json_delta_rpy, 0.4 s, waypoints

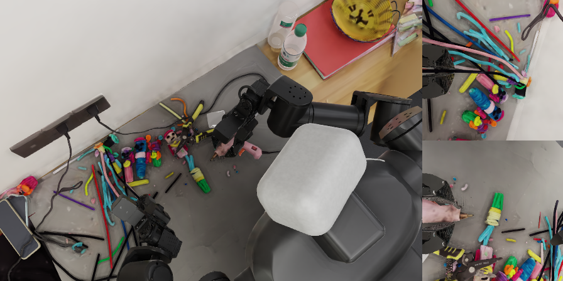R 298 -14 49, -9 49 -87, 98 18 -1, 31. L 329 259 51, 57 -2 -82, 16 -98 13, 4. Camera 139 155 1285, 16 -13 -98, -63 -78 0

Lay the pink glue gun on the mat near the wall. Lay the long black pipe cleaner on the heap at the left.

{"right": {"position": {"x": 2.0, "y": -2.3, "z": 6.8}, "rotation": {"roll": 0.2, "pitch": -0.1, "yaw": -2.6}, "grip": 0.00}, "left": {"position": {"x": -3.5, "y": 14.1, "z": 8.8}, "rotation": {"roll": 0.3, "pitch": 0.8, "yaw": -6.3}, "grip": 0.00}}
